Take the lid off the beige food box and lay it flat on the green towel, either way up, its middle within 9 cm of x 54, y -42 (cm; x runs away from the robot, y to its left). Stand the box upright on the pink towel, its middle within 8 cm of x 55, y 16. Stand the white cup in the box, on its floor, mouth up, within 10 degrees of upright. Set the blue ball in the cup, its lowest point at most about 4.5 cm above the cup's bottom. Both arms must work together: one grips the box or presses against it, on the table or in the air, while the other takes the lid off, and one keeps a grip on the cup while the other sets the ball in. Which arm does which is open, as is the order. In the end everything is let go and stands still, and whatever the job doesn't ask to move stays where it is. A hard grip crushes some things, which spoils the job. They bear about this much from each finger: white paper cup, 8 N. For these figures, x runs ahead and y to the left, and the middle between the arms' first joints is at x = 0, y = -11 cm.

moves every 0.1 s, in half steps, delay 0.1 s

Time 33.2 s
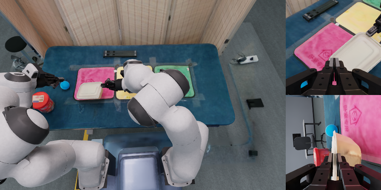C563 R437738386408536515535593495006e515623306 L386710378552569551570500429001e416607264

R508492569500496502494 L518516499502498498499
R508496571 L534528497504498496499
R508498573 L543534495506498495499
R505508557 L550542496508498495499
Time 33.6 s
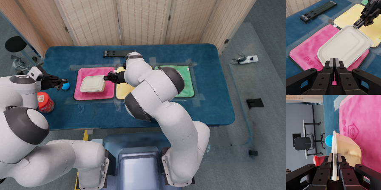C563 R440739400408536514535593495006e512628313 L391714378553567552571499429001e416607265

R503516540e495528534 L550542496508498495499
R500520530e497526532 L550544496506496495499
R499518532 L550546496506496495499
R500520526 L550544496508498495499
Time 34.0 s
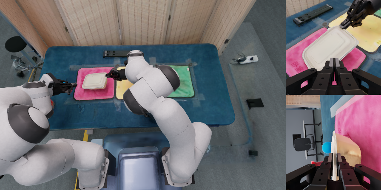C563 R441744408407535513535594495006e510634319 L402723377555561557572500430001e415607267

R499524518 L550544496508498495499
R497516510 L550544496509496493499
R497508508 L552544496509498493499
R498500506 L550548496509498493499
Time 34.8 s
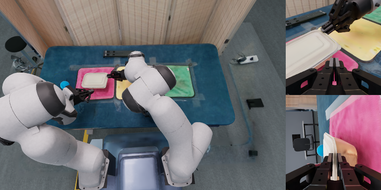C563 R442750410407535513535594495007e508639323 L422741376558548565575500433001e420608288

R498494504 L513552519509488493499
R498494504 L504536520506490495499
R498494504 L503528514506492495499
R500496504 L503522510506494495499
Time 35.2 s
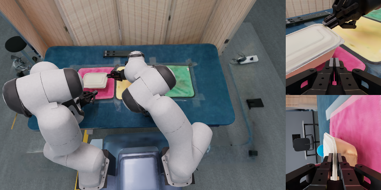C563 R441750411407535513535594495007e508639323 L425752380555541573580500440001e427615310

L501524508504496496499
L503520508502496496499
L503512508
L502510502502496498499
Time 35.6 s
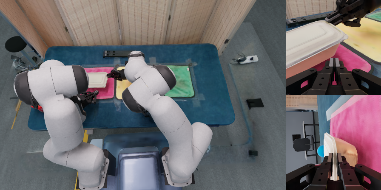C563 R441749411407535513535594495007e509639323 L425756382553537576582500442001e429620317

L502510502
L504512504502496496499
L504514504
L502512502502498498499
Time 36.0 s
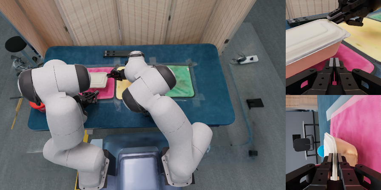C563 R441749411407535513534594495007e509639323 L425758383552535578583500445001e430622321

L502504500
hold
hold
hold
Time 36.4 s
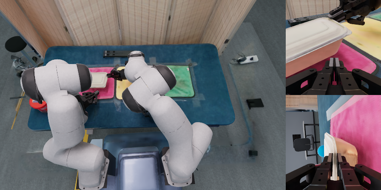C563 R441749411407535513534594495007e509639323 L425759384551534579584501445001e430624323

hold
L513500513500496498499
L522498530500490498499
L529500534498488500499
L528502530498490502499
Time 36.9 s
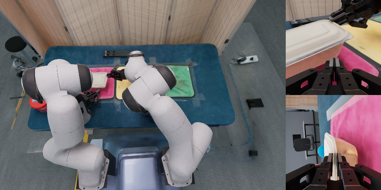C563 R441749411407535513534594495007e509639323 L428759387548533581586500449001e431624322

L516504525
L506506525
R495502494 L504508528
R495504492 L505510533
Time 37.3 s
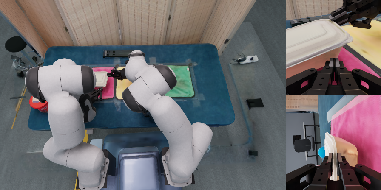C563 R442749412407535514534594495007e509639323 L431760391545535582588500452001e434624322

R495504490 L509508535
R493504487 L509506537
R491506485 L509504535
R491506483 L509504537
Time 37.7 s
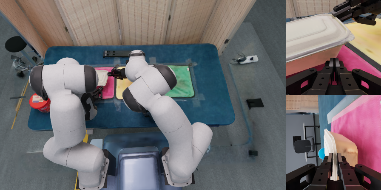C563 R443748413407534515534594495007e509639323 L431762394545535582588500452001e435626325

R489508481 L511502535
R490508479 L511500535
R490510479 L512496527
R490510479 L510492521
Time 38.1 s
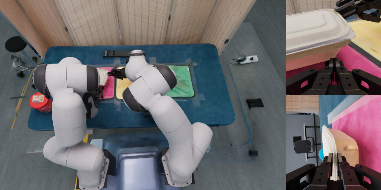C563 R443748414407534516534594496007e509639323 L431764397545536582588500452001e435628327

R490510479 L508492501
R490510479 L505492482
R490508479 L505488464
R495506490 L502486456
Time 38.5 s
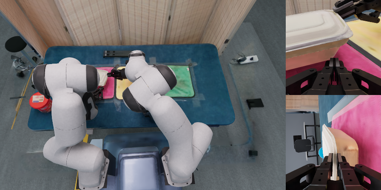C563 R442749411407534514534594495007e509639323 L431764394545535582588500452001e435628327

R502490502 L496488476
R504472506 L498494496
R502446504 L503498514
R502430500 L503500514
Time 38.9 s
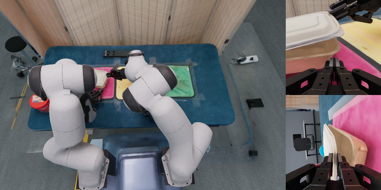C563 R441746411407535513534594495007e510637322 L431762391545534583588500452001e433626325

R502452500 L501502508
R500460500 L497494482
R500460500 L495490457
R500460502 L495486461
